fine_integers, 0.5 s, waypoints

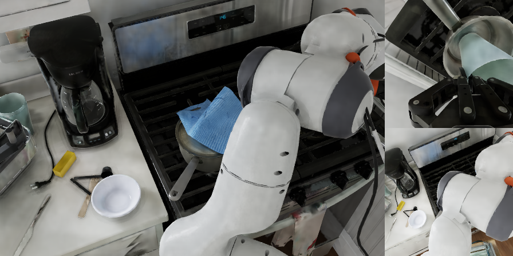R 476 -561 156, 32 -6 -94, 53 84 13, 5. Camera -243 115 969, 64 -14 -76, -22 -98 -1
47595,-56056,15563,8121,26895,516,522

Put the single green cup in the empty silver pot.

47510,-55864,15611,8068,26854,371,20
